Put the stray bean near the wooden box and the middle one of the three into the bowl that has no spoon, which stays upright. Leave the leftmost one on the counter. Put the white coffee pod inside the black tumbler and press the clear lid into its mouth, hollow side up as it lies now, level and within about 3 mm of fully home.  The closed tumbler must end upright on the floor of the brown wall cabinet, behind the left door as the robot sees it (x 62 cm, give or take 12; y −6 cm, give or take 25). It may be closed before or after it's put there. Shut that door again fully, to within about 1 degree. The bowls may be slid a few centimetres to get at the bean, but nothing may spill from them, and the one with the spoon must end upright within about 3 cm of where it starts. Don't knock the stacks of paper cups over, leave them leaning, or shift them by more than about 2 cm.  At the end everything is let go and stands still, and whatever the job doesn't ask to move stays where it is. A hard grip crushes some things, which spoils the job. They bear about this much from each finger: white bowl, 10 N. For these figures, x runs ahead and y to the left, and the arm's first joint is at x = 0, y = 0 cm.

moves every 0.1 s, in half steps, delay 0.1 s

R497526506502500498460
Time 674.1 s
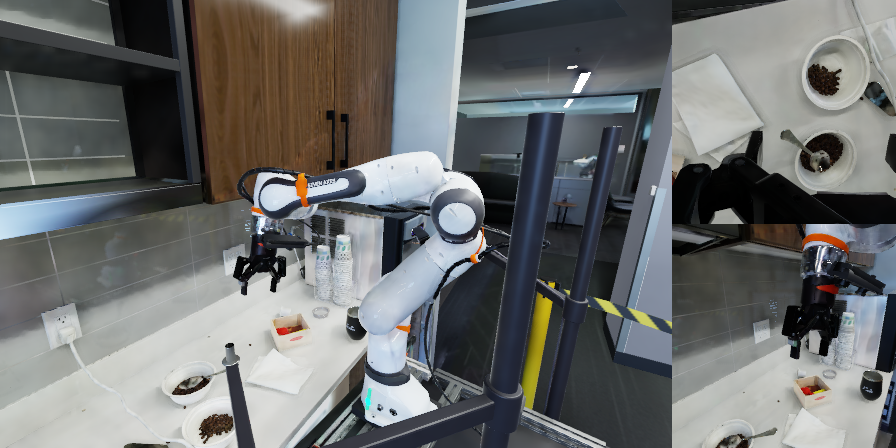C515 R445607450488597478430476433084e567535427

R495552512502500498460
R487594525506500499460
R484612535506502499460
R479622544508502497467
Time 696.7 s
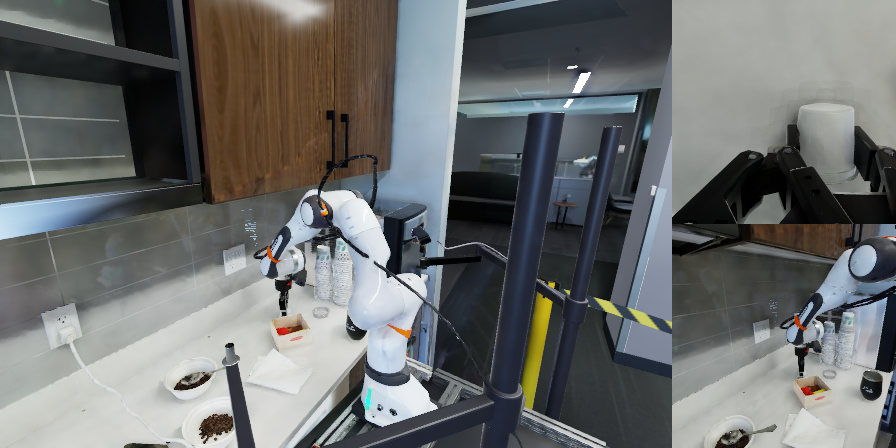C515 R441690571501600500504500400037e497553496

R504468498
R517432492500504500490
R527412487500510500490
R546406479500512500490
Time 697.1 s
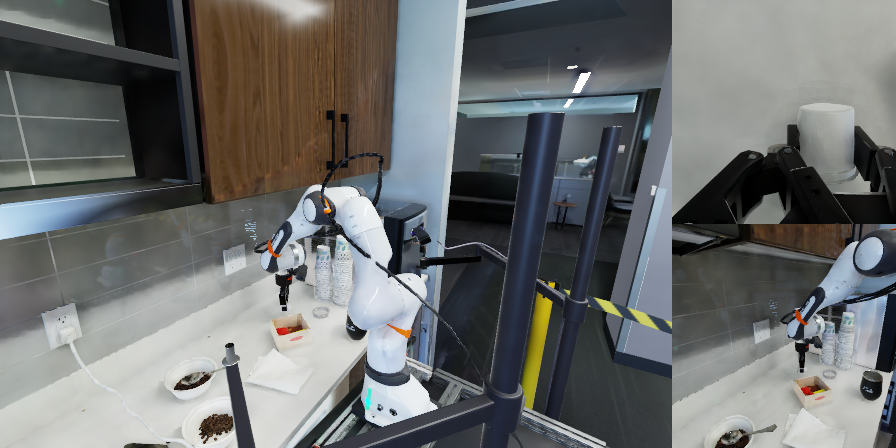C515 R442681570500600500502500400037e500549493

R557416472498514500490
R578434464498514500490
R591442459500514500490
R603460450502516500490
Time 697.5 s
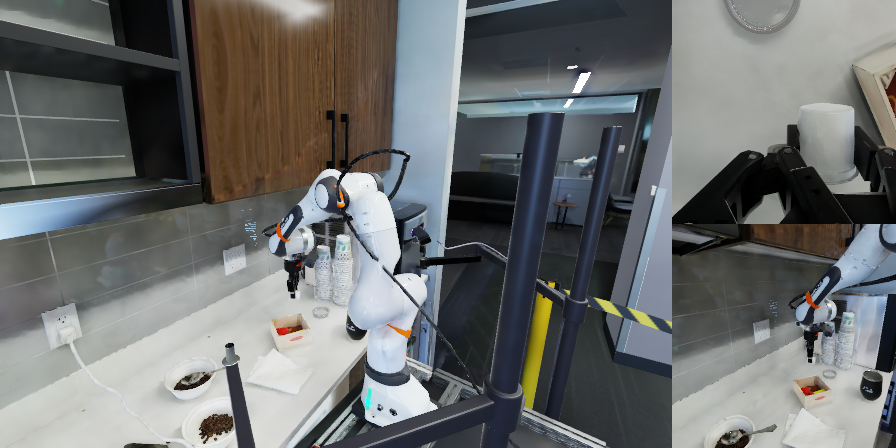C515 R458663564501600499490499401037e512536480

R610472447502516500490
R614488447502516500490
R614492449500516500490
R612494449500514500490
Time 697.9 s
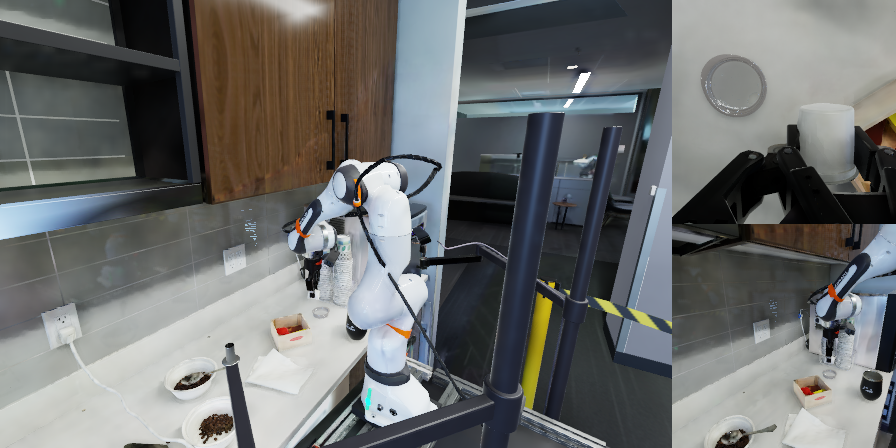C515 R478659554500600499479499402037e524529468

R612492449502514500490
R612492449502516500490
R614492447502516500490
R605492450502512500490
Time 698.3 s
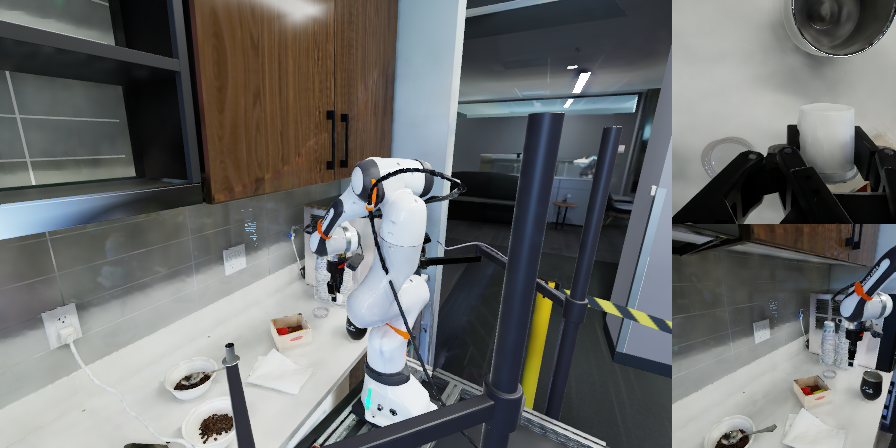C515 R501658543500600499468499405037e536526454

R599492454502510498490
R572496465
R550496479
R519500492
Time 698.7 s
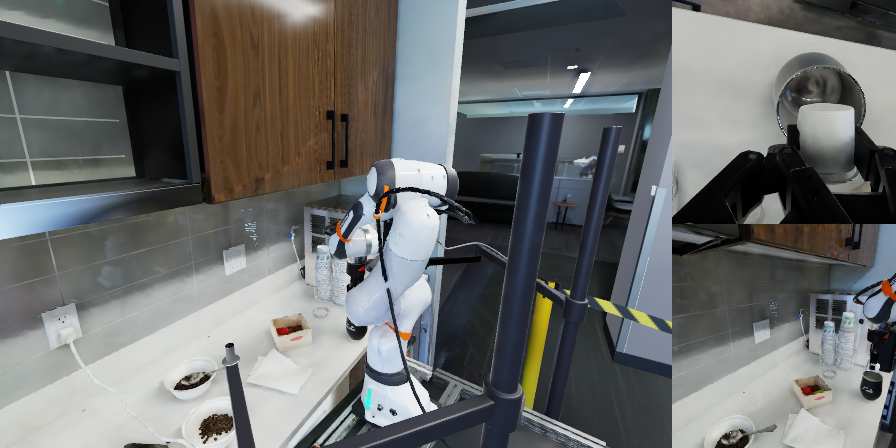C515 R519657535501600500462500408037e545527440

R508498497
hold
hold
R498514496
R495530493
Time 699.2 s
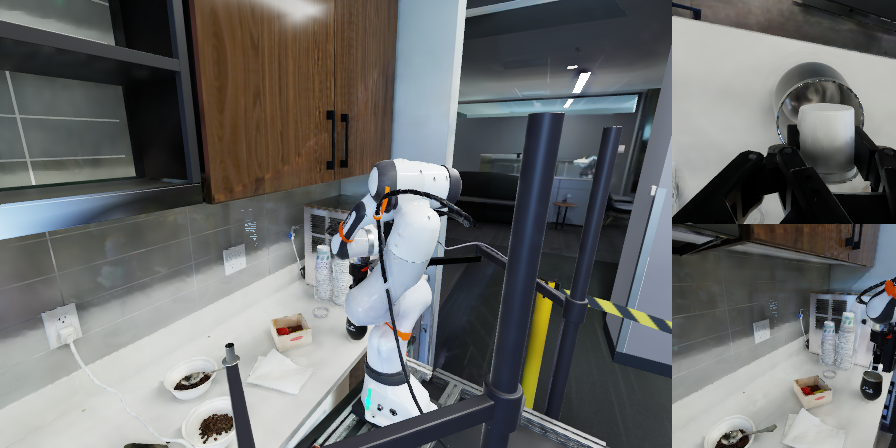C515 R520657534501600500462500408037e545527440

R494542495
R498542502
R500538504
R500538502
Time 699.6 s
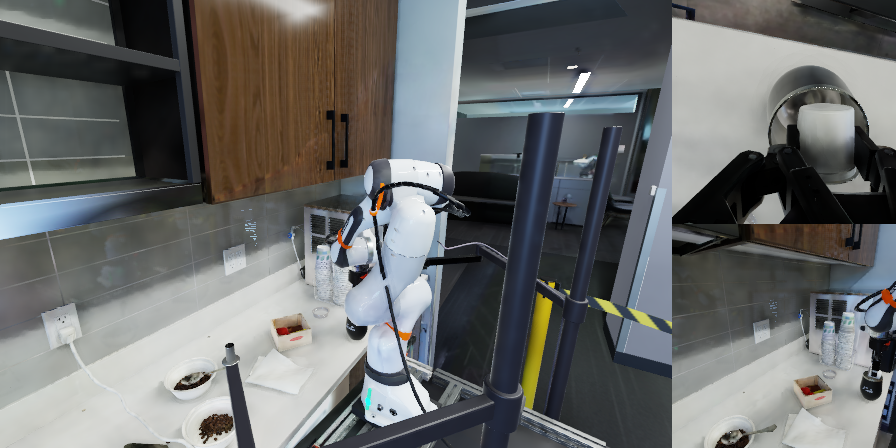C515 R520664533501600499462500407037e543526445

R498538502
R500538502
R500530502
R498524502
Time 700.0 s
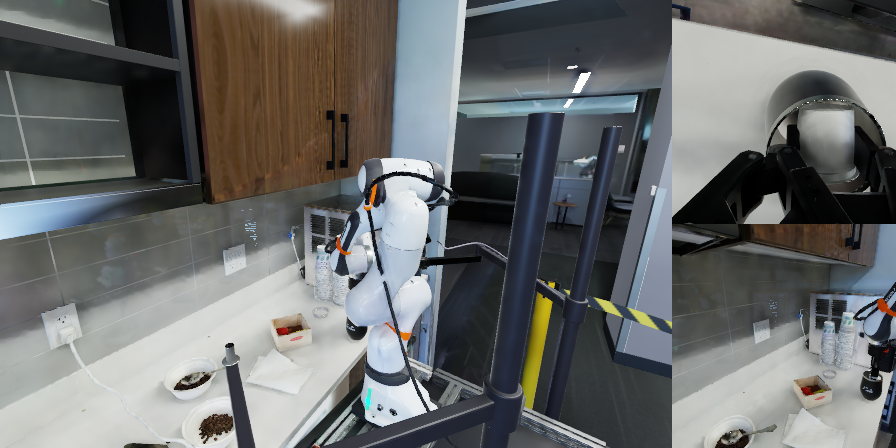C515 R520673533501600499462500407037e540526453

R498510502
hold
hold
hold
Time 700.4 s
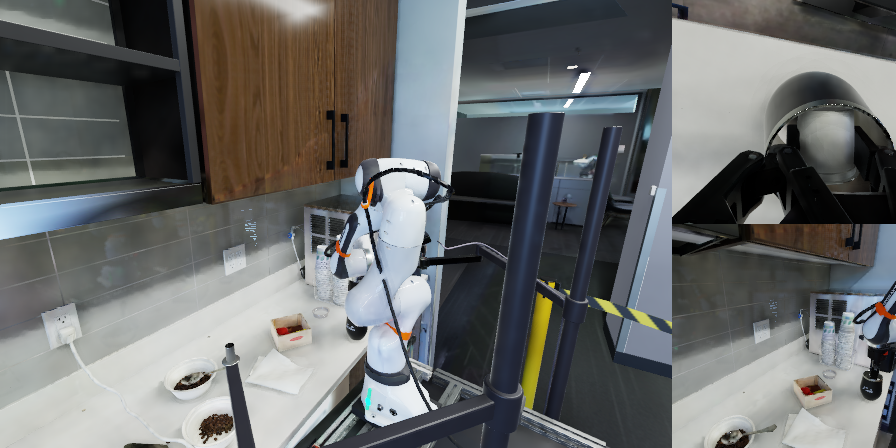C515 R520674533501600500462500407037e538526455

R500498502500500502514
R500498502500500502507
R500498500500500500507
hold
